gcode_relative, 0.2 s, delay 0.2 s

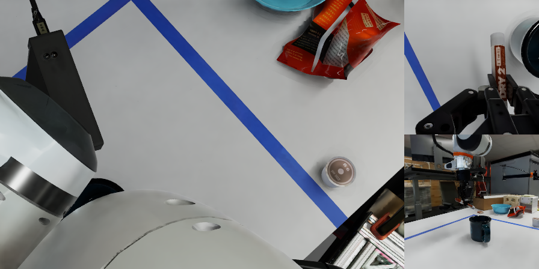R 484 9 156, 0 -3 -100, -88 48 -1, 17. Camera 240 -27 887, 13 -16 -98, -76 -65 0

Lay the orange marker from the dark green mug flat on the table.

G91 G1 X12.2 Y-6.0 Z-14.7 A-4.3 B2.5 C-0.1 S0.2
